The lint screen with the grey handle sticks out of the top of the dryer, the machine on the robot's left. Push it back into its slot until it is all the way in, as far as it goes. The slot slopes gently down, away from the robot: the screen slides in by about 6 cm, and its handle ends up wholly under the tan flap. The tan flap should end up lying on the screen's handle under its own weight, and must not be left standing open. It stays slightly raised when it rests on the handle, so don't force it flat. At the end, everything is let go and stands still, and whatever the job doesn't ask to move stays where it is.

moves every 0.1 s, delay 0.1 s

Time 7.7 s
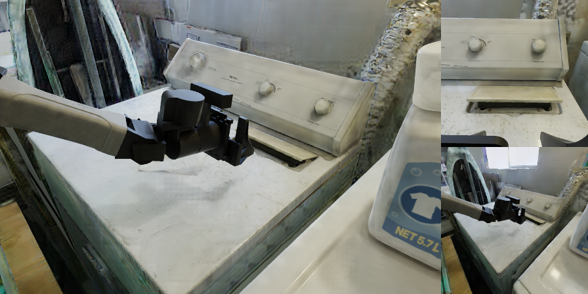C532 R511592399571522566568500427073

hold
hold
hold
hold
hold
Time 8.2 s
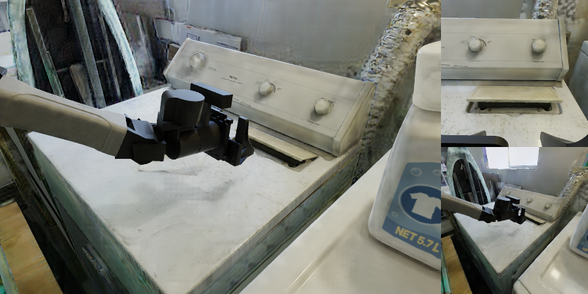C532 R511592399571522566568500427073

done
